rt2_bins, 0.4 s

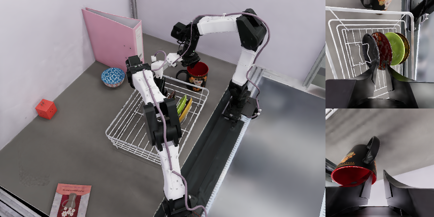R 284 -350 99, 14 9 -99, 92 -37 9, 34. L 274 -57 153, -24 -65 -72, -96 5 28, 26. Camera -107 614 1031, 31 -55 -78, -87 -49 0

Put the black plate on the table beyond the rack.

0 124 125 158 128 128 128 157 126 121 122 128 128 127 180
